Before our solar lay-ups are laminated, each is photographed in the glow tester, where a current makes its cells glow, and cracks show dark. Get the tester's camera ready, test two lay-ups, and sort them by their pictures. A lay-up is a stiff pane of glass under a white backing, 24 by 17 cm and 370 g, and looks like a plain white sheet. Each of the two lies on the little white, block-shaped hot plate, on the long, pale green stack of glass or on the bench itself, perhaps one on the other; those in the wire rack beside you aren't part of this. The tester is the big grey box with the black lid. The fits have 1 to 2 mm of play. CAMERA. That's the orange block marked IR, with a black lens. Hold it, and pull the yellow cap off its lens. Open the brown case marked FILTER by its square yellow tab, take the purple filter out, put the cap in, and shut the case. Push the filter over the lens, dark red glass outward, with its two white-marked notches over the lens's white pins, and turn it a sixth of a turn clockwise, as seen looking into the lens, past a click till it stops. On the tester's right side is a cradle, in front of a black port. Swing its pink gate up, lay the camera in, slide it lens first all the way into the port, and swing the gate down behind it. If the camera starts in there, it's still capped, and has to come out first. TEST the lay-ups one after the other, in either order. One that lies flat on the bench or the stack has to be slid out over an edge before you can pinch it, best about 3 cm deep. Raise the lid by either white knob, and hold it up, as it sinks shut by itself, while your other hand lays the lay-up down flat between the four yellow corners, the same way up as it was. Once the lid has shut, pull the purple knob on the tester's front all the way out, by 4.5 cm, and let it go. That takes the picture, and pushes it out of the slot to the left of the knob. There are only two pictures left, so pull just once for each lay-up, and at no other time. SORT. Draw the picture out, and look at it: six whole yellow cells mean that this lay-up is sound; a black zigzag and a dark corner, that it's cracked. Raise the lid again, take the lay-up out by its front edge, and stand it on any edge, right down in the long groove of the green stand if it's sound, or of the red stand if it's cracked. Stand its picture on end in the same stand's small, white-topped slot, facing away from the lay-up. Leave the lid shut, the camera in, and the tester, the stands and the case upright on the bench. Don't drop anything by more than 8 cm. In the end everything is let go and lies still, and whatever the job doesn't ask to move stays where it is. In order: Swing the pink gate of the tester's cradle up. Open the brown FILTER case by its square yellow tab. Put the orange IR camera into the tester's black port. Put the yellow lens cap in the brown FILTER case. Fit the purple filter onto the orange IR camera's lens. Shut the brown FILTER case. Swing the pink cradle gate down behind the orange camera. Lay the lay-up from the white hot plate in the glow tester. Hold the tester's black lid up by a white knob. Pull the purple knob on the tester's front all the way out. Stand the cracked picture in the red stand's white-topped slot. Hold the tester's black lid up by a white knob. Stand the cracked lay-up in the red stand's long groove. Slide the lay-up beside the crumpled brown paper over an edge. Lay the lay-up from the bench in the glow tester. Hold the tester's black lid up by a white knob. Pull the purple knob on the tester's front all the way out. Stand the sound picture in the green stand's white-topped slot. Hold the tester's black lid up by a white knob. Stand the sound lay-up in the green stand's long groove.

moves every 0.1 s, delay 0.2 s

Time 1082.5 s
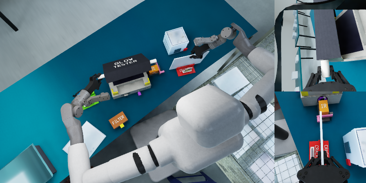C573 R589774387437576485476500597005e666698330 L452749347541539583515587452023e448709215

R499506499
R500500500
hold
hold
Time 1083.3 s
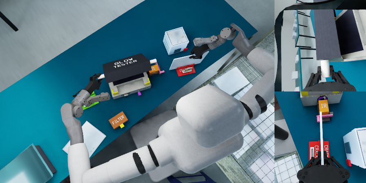C573 R588774387437576485476500597005e666699331 L452749347541539583515587452023e448709215

R500501500500500500517 L504511490
R500501500500500500505 L504512490
L504512490
L504511490
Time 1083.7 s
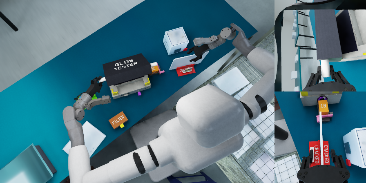C573 R588774387437576485477500597049e666699331 L453754343540539583515587452023e448708213

L504511491
Re500494502 L504512492
Re500494502 L504513493
R502499501 L503513493
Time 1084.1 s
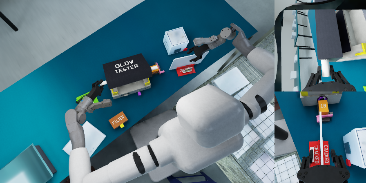C573 R588775387437576485476500597049e666699331 L454759340540539583515587452023e449708211

L503514492
L503515492
L503514492e506508496
L503514493e506510497
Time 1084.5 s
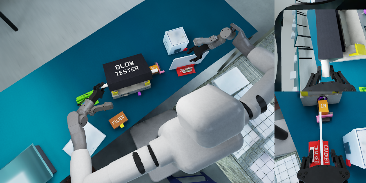C573 R588775387437576485476500597049e666698331 L455763337540539583515587453023e450709210

L502514495
L502514496
L502515496
L502516495
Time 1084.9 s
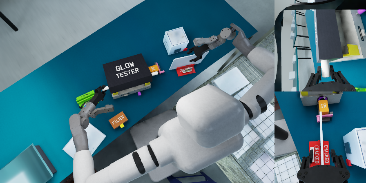C573 R588775387437576485476500597049e666698331 L456769335541539583515587452023e452712209

L502515495
Re500494502 L503515495
Re500494503 L503515496
L502516497
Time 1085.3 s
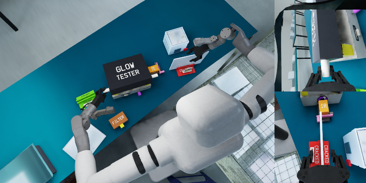C573 R588775387437576485477500597049e666697331 L456775334540539583515587452023e453715209

L501515498
L501515498
L501515498
L502515499
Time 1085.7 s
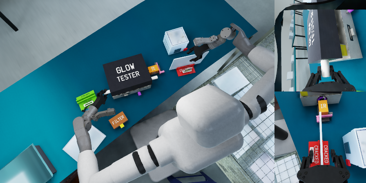C573 R588774388437576485476499597049e666696332 L456780333541539583515587452023e455718210

L502511499
R501494501501500501500 L501507499
R502490501502500501500 L501505500
R503488501503500500500 L501505500
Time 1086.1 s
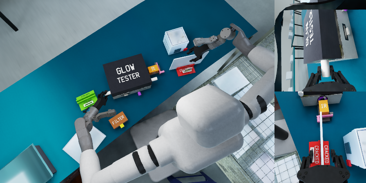C573 R588775387437576485476500597049e666696332 L456786332540539583515587452023e457721211

R502489501 L501504500
R501490501502500501500 L501503500
R501491501 L501503500
R502493501502500500500 L501502500
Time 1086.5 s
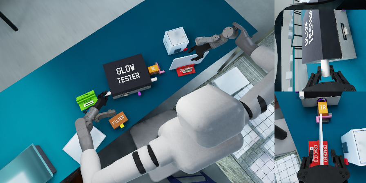C573 R589770387436576487476496597049e668693330 L456788332540539583515587452023e457723212

R501494500
R501493500
R501494501501500500500
R501494501
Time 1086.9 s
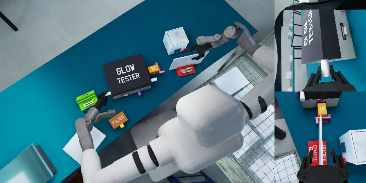C573 R590767388436576489476494597049e669692329 L456788332540539583515586452023e458723212

R501495500501500501500
R501495500
R501496500501500500500
R501497500
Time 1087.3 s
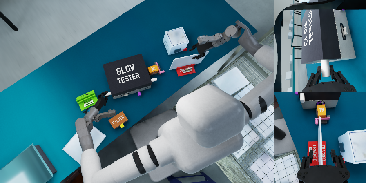C573 R590765388436576490476493597049e670691329 L457788332541539583515587452023e457723212

R501497500
R501497500501501500500e502493499
R501496500e502493499
R501496500
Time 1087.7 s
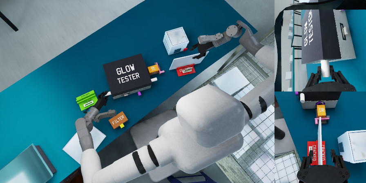C573 R590764388435576491476492597049e670690328 L457788332541539583515587452023e457723212

R500497500
R501498500501499500500
R501497500
R501496500
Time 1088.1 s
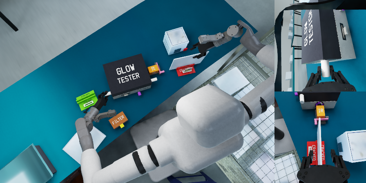C573 R590763388435576492477491597049e671688328 L457788332541539583515587452023e457723212

R501496500
R501497500
L500500500500500500517
L500500500500500500517
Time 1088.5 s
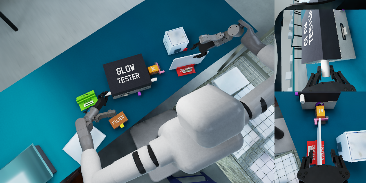C573 R591762388435576492476490597049e671688327 L457788332541539583515587452023e458723212

L500501500500500500511
hold
hold
hold
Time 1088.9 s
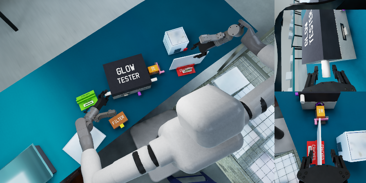C573 R591761388435576492476490597049e671688327 L457788332541538583515587452039e457723212

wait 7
R497500498501500501500 L498497495
R495500497502500501500 L495495490
R494502495503500501500 L493494488
R494503494 L493494488500499500500
R496503493501499501500 L494494488
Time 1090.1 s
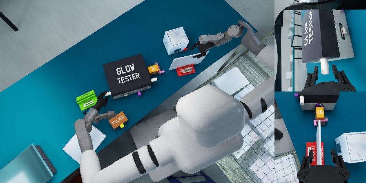C573 R590761388435575493476488596049e672687327 L456788330541539583515587452039e457722211

R493503493503499502500 L493497489499495497500
R490503492504499502500 L491498490498490494500
R492503491503498501500 L494501491497491495500
R492503491503499501500 L494502491497491495500
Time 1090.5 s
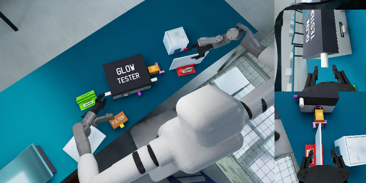C573 R586761386433574496476483596049e673686325 L452786325537538585521586453039e456717207

R490503491504499502500 L493502491497489493500
R492503491502499502500 L494502492497491495500
R492503491502499502500 L495502493497491495506
R490503491504499502500 L493501493497488493506e505496489
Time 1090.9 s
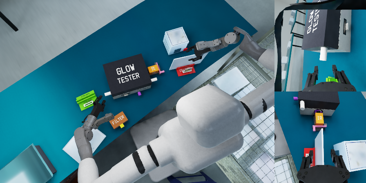C573 R582761383431572499475478594049e674685324 L449787322528538588535581454039e457714203

R491504491503498501500 L495502493498491494500e505497490
R491504491502499501500 L495502492498491494500
R489503491504499502500 L492501492497488493500
R492503490503499502500 L495501493497491495500
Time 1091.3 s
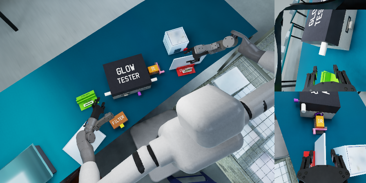C573 R579761380429571502475473593049e674685323 L447787319518539590549576457045e458712199

R492503491502499502500 L495501493497491495500
R490503491503499502500 L492501493497488493500
R491503491503499502500 L495501494498491494500
R492504490503499502500 L495501493498491494505
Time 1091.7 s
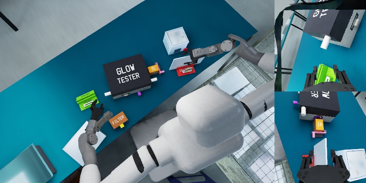C573 R575762378427568505475467591049e675684323 L443788316508542590562569463045e458709197

R491505491503499501500 L492502492497487493505
R492505491502498501500 L495502493497490495500e508501491
R491505492502499502500 L496501494498491495500e509502492
R488505490503499502500 L492501492498488493500
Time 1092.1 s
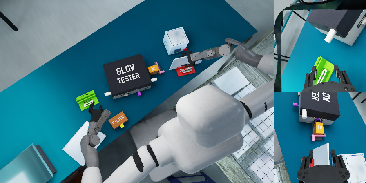C573 R572763375426566507475463589049e675684322 L440789314498545589572562470049e459708194

R490505490502498502500 L494501494498491494500
R491505491502499502500 L494501493498491494500
R490505491503499502500 L491502491497489493500
R490505490 L493502492497490495500
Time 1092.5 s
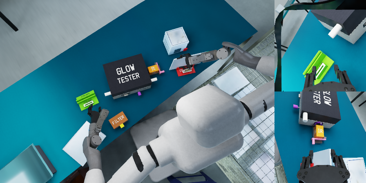C573 R568764372424564509475458587049e675685323 L438790310489549587582554480049e462708191

R491506491502499501500 L493502493498491495506
R491506492503499502500 L492502492498490494506
R491506490502499502500 L490503491498490494500
R491506491502499502496 L491502492498490494500
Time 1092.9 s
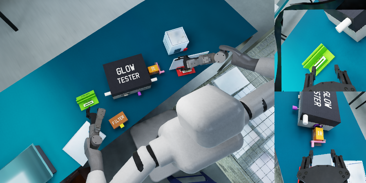C573 R564765370422562511475453585049e674686323 L434792307481553582588546491053e464708189

R491507491502499501500 L490503491498490494500
R491508491502499501500 L490502491498490495500
R493505494 L493501494498494497500
R494505494501499501500 L494501495499494496500e507506497
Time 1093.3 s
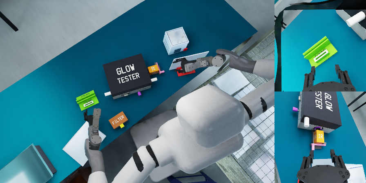C573 R561767368421560513475449582046e674688324 L430794303474558577593538503055e467710188

R493505494 L492503492498492495500e509507497
R492507491501499502500 L490503491498491495500
R493505493 L491500494499493496500
R494506493501499501500 L491501494499493496505
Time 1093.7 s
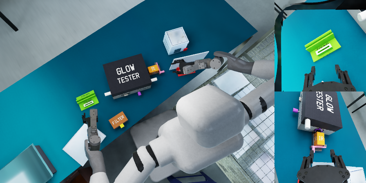C573 R558768366420558514475447581046e673689324 L427796299470562572594532512055e469711187

R493506494502500501500 L490502493499492496505
R493507492502500501500 L489503492498492496500
R493506492 L489503491498492496500
R493506493501499501500 L488503491499492496500
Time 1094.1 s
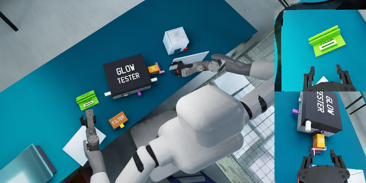C573 R556770364419557515476444579046e672691325 L424797296466566567594526521059e471713186

R493506493502499502500e499511498 L488503491498492496500
R494507493e499511498 L488504490498492496500
R494508493501500501500 L488503491499492496500
R493507494 L488504490498492495500
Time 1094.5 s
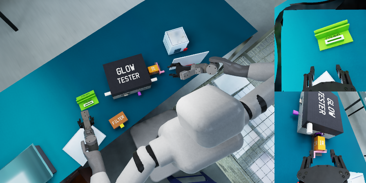C573 R553772362418555516476441577046e672694325 L420799292464570561593521531059e472715187

R493507493501499501500 L488503491498492495500
R493506493501499502500 L487502491498492496500
R494507493501499502500 L488503491498492496500
R494507493501499501500 L488503491499492496506
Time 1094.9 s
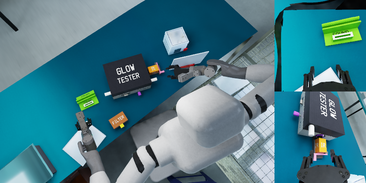C573 R551774361417553517476439576046e671697325 L416801288462575555590516541059e473717187

R494507493502499501500 L488504491499492496506
R493506494 L488504490498491496500
R494507493501500501500 L488503490498492495500
R493507494502500502500 L488503491498492495500
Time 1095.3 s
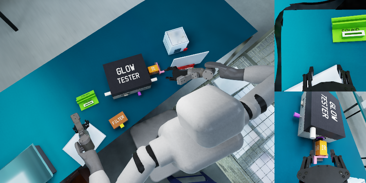C573 R548776359416552517476437574046e669699326 L412803284461578549586511550065e473719189

R494508493 L488503491498492496500e504511506
R494508493501499501500 L489503491499492496500e504511506
R494507494 L489503491499492496500
R496505495 L491501494499495498500
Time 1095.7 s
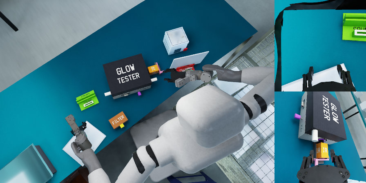C573 R546778357415550519477434572046e668702326 L408805280462582542580507560065e474722191

R496504495501500501500 L493501496499495498500
R496505496 L493502494499494497500
R496506494501500501500 L492502494499494497500
R496505495 L492502494499495497500
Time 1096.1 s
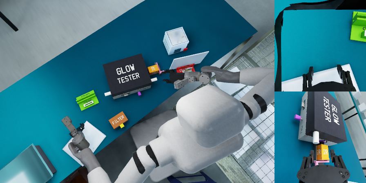C573 R544779356415548519478433571046e667704326 L405807277462585537576505565065e474724192

R496505495 L493501495499496497500
R496504496500499500500 L493501495499496498500
R497503497 L494500496500496498500
R498503496501499501500 L495501497500497498505
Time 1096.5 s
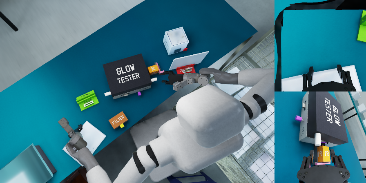C573 R543781355414547520478432570046e666706326 L402808275463587533571503571065e474726195

R497503496 L495501496499497499505
R497504496 L496501496499497499500
R497503497 L497501497500497498500
R498503497 L496500497500497498500
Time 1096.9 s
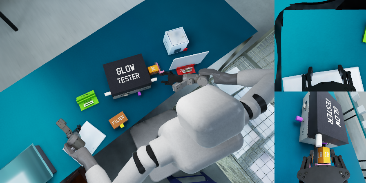C573 R542781354414547520478431569046e666707326 L400809273464588530568502574069e474727196

R498503497501500500500 L496500497
R499503497 L497500498500498499500e494495500
R499503496 L497500498e494495500
R498503497 L497500497499499500500
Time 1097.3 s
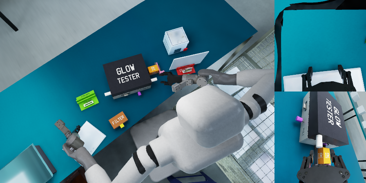C573 R541782354414546520478430568046e665708326 L400809272465589529565501576070e473728197

R498502497 L498502497499498499500
R498502497500500501500 L498501498
R498503497 L498501498499498498500
R498503496 L499501498e494495500
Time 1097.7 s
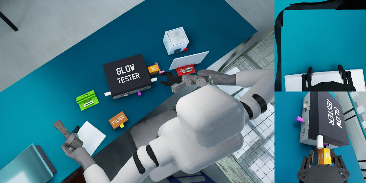C573 R541782353414546520478430568046e665708326 L398809271465589528563501577070e472727197

R498502496 L498500499500498499500e494494499
R498502497 L497501497
R498502497501500501500 L498502496499499499500
R499503497 L499501498
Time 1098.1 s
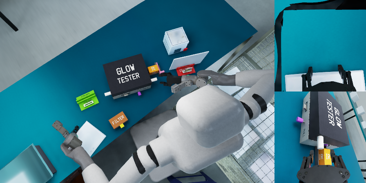C573 R540783353413546520479430568046e665709326 L398810271466590526561500579070e470726198

R500503497
R500502498
R500501498
R500501498
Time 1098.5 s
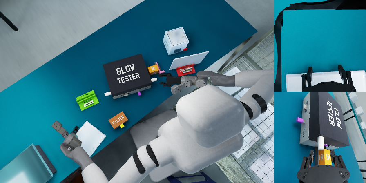C573 R540783352413545521479429567046e664710326 L397810270466591525560500580070e470726198

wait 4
L500501500
L500502500
L500503500
L500502500
L501502500
L501503500
L502504500
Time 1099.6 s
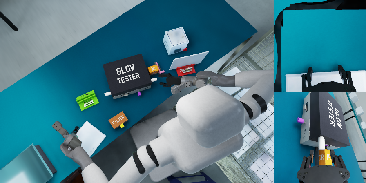C573 R540783352413545521479429567046e664710326 L397811270466591525561500580070e470726198

L501503500e497496499
L501503500e496495499
L499503498
L501504499
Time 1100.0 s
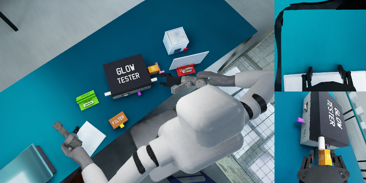C573 R540783352413545521479429567046e664710326 L398812270466591526561500580070e470726198

L500504500
L500503501
L500503500
L500503501
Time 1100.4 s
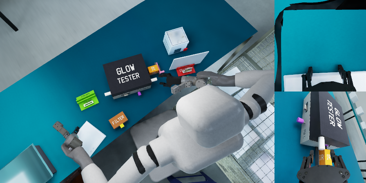C573 R540783352413545521479429567046e664710326 L398813270466591525561500580070e469725198

L500504500
L500500500
L500500500
hold
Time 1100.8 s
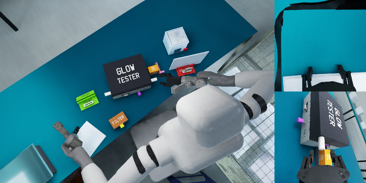C573 R540783352413545521479429567046e664710326 L397814270466591525561500580070e469725198

hold
L502500499
L503499498
L508499495
L511499493
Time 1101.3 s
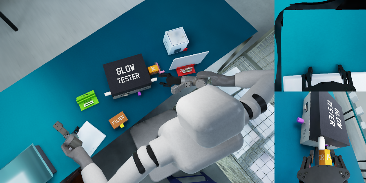C573 R540783352413545521479429567046e664710326 L398814270466591525561500580070e469725198

L509500494
L508500494
L509500493
L510500493
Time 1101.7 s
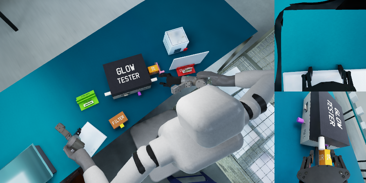C573 R540783352413545521479429567046e664710326 L401814267466591525561501579070e471725195

L509500494
L508499495
L507500495
L507500495
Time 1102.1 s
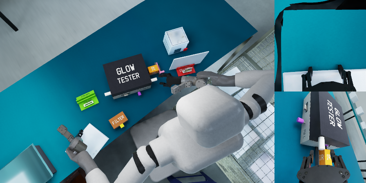C573 R540783352413545521479429567046e664710326 L404814265466591525561500579070e474724192

L506500495
L505499496
L505499497
L504499497
